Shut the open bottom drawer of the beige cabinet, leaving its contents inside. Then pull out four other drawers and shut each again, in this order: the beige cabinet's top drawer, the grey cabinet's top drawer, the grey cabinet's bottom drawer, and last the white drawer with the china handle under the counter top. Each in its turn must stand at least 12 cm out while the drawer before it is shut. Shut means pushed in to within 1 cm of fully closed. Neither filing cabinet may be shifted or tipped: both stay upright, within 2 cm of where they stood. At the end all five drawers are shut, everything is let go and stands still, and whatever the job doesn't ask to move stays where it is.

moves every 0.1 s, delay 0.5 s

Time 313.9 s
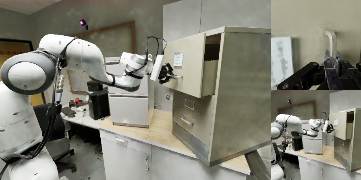C513 R561526434591536520465593492012e420503341

R472502490
R472502490
R471502490
R473502491
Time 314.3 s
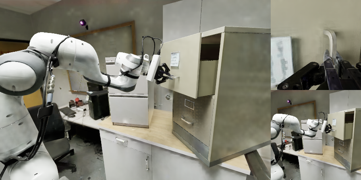C513 R556526432591536520465593492012e417502338

R475502491
R477502492
R479502493
R480502493
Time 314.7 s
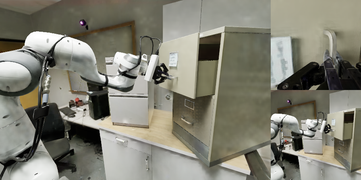C513 R554526432591536520465593492012e415502336

R481502493
R481502493
R481502493
R492502497
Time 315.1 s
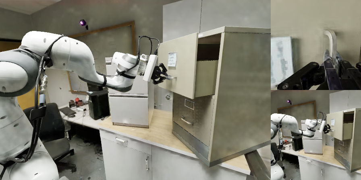C513 R552526431591537521464593492012e414502336

R504502501
R516502505
R527502509
R540502513
R551502516
R559502519
R563502521
R551502517
R549502516
R547502515
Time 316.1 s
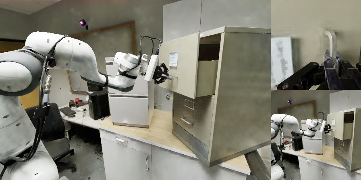C513 R557526433591537520464593492012e418503339

R538502513
R536502512
R535502512
R529502510
